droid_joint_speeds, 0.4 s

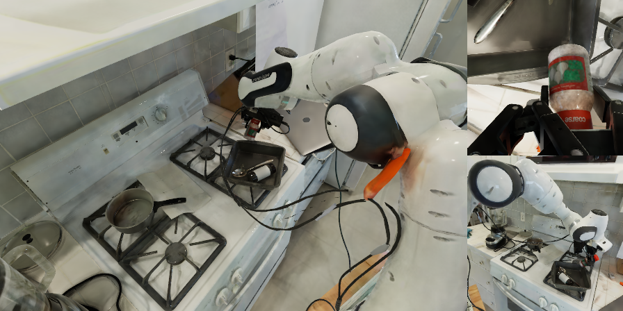R joints -7 24 -8 -105 19 141 23, 690 -152 155, 28 8 -96, 72 64 27, 46. Camera 75 339 786, 59 -38 -71, -55 -83 -1

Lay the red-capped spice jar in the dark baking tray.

[-0.09, 0.05, 0.00, 0.15, 0.28, -0.53, 0.29, 0.94]
